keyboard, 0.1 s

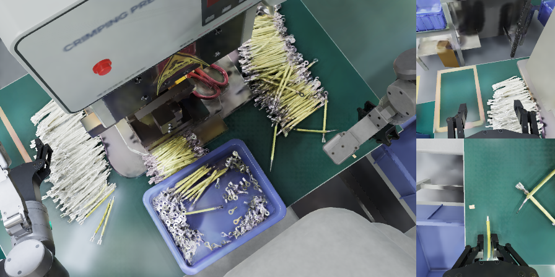R 311 1058 260, -2 100 -2, -62 0 78, 12. L -319 923 187, -35 55 76, 90 -2 43, 72. Camera 1070, 0 97 23, 100 0 0

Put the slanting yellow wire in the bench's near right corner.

R> d1 r5 s1 x1
